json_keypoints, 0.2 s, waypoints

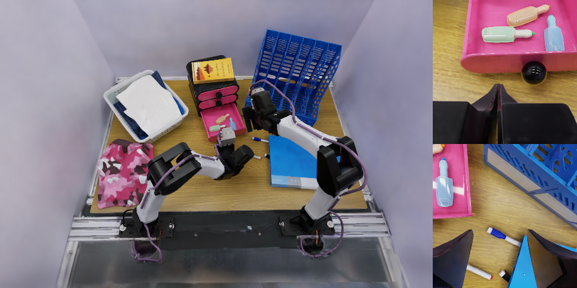R 406 -139 113, 68 7 -73, 25 -96 14, 68. L 345 17 36, 93 23 -28, 24 -97 0, 0. Camera -164 42 953, 48 -1 -87, -1 -100 0
{"right": {"points": [323.9, -147.3, 200.2, 394.9, -97.1, 106.4, 416.5, -181.7, 119.1]}, "left": {"points": [233.3, -10.3, 69.8, 347.4, 7.6, 35.8, 342.6, 27.0, 35.9]}}

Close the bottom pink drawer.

{"right": {"points": [325.4, -182.4, 172.7, 398.8, -117.0, 86.3, 421.3, -218.8, 91.4]}, "left": {"points": [232.3, -11.6, 69.2, 346.5, 9.9, 37.4, 341.1, 29.1, 37.4]}}
